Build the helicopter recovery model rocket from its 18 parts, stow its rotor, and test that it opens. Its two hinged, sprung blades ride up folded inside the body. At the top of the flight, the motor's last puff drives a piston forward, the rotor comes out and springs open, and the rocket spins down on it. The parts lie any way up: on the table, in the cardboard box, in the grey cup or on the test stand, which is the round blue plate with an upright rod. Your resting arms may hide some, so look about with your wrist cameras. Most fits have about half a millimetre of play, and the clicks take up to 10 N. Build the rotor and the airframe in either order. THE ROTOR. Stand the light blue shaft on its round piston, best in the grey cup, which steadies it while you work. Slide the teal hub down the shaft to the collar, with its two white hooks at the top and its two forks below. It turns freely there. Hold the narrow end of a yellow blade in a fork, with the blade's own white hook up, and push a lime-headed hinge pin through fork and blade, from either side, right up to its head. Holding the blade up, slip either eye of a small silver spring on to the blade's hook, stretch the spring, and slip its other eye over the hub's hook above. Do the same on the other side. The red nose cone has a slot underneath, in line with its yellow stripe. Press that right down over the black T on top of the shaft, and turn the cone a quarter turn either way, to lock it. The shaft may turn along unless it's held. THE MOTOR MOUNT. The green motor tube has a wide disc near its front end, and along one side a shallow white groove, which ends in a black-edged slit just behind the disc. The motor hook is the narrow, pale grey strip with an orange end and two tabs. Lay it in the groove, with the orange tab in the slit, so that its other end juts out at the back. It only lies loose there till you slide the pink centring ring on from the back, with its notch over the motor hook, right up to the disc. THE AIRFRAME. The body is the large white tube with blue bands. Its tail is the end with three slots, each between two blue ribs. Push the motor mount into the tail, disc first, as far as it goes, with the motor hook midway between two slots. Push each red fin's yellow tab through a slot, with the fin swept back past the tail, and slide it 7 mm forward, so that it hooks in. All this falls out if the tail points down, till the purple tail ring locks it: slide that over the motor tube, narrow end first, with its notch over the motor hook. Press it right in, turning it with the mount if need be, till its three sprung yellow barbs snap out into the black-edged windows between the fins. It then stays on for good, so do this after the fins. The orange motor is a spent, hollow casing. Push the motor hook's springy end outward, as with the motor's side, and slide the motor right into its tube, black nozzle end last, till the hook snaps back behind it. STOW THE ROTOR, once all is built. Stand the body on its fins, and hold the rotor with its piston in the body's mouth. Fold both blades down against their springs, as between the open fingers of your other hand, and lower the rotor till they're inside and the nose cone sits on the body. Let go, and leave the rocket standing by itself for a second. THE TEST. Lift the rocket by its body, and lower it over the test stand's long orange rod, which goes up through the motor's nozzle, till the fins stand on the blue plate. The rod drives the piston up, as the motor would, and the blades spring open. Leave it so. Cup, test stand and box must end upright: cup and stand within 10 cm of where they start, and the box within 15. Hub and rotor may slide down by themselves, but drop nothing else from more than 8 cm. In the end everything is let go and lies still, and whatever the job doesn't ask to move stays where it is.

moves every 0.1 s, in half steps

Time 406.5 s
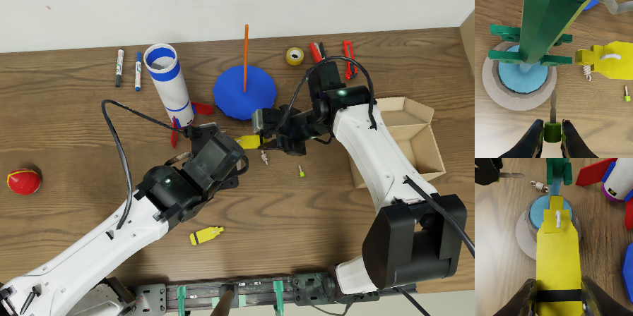C570 R509661321427569504493487599029 L489661307520583552596473507010

R486496497502500502490
R488496499
R492498500
R496496504502502498490
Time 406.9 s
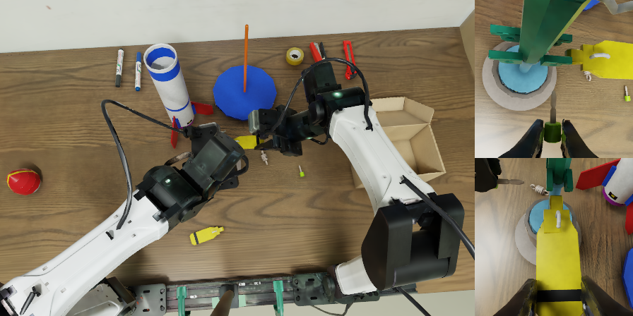C570 R507662321427568504493487599029 L489661307520583552596473507010

R498496502
hold
R502498502
R502498502
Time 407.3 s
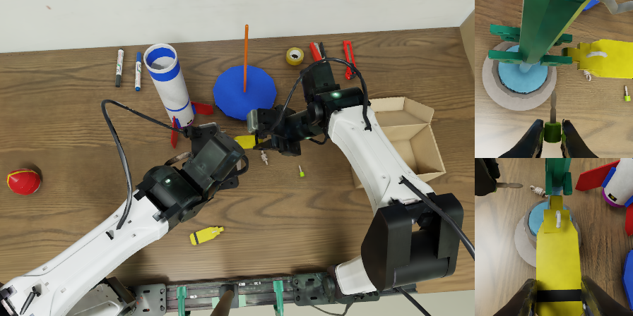C570 R507662321427568504493487599029 L489661307520583552596473507010

R502498502
R504498502
R504498502
R502496500
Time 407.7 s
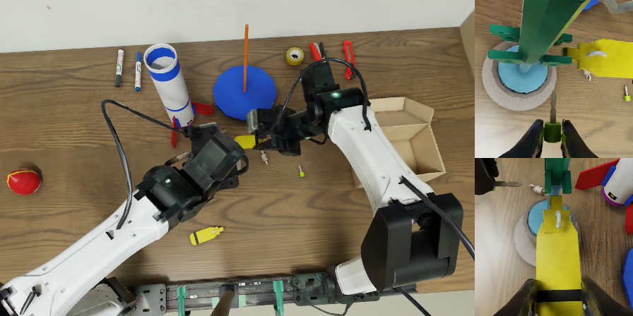C570 R507662321427569504493487599029 L489661307520583552596473507010

R502496500
R502496500
R500494500
R500494500
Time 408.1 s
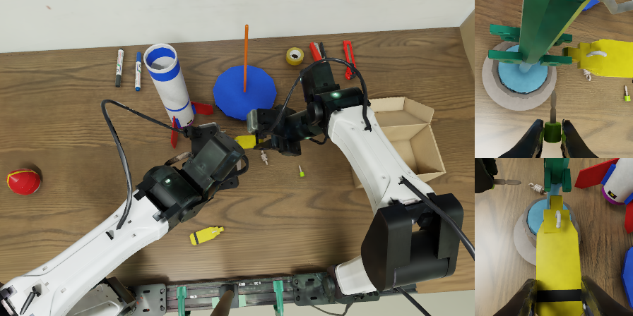C570 R507662321428569504494487599029 L489661307520583552596473507010

R500496500
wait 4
R498488506502500500490
R495478512504500500490
R489478513
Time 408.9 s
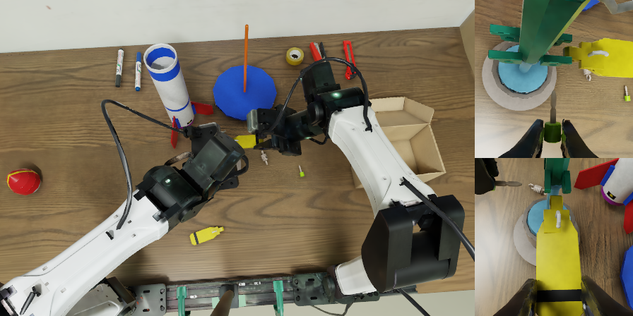C570 R507661321428569505494486599029 L489661307520583552596473507010

R483480513506500500490
R488490507
R492496506502500500490
R496502500498500500490
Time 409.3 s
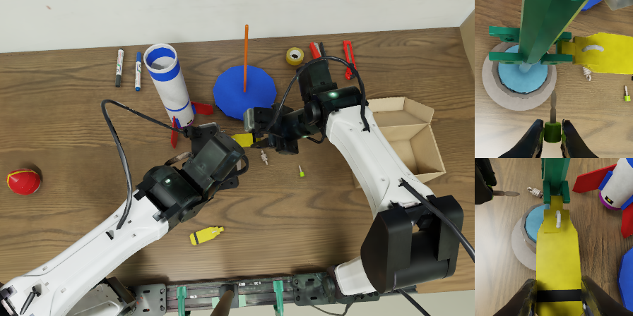C570 R505661321428569505493485599029 L489661307520583552596473507010

R496506496
R498506496
R498506498
R498504498
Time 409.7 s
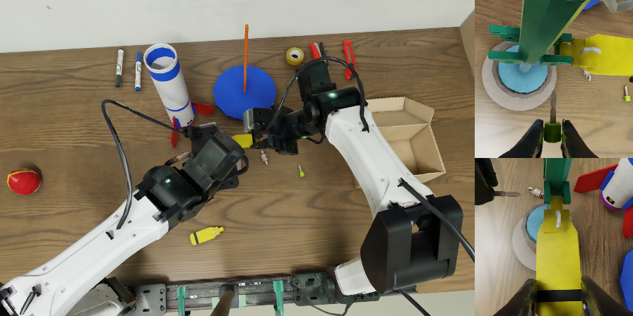C570 R505661321428569505493486599029 L489661307520583552596473507010

hold
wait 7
R500506494496502498490
R501512490
R501512490
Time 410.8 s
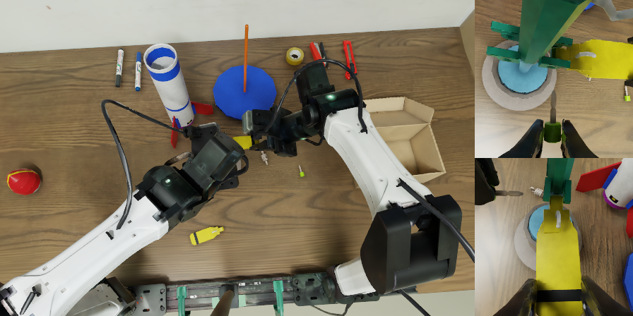C570 R505662320428569504494487599029 L489661307520583552596473507010

R498502494
R494494498500504498490
R494490502
R494486504502504500490
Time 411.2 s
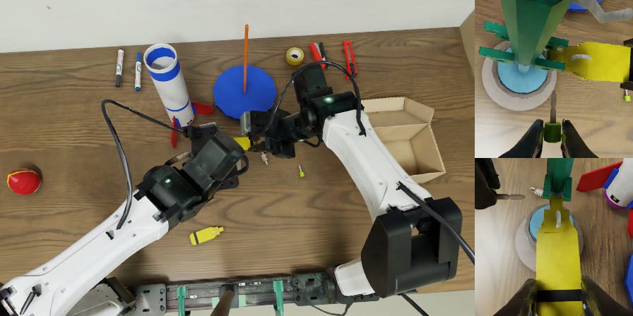C570 R504662320428570505495487599029 L489661307520583552596473507010

R496488504
R498490504
R498490504
R500490502
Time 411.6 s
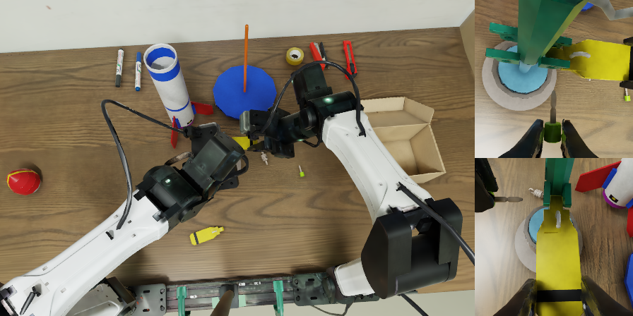C570 R503662320428570505496488599029 L489661307520583552596473507010

R498490502
R498490502
R498492502
R500494504
